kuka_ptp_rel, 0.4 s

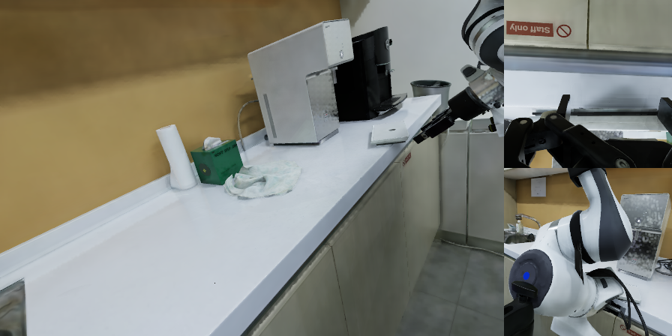R joints -64 22 9 -135 102 138 -154, 409 -382 1, 81 2 -59, -3 100 -1, 83. Camera 191 450 281, 73 -60 -32, -68 -69 -26

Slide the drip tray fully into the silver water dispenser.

PTP_REL {A1 2.69, A2 0.70, A3 1.38, A4 3.44, A5 0.72, A6 2.78, A7 3.50}
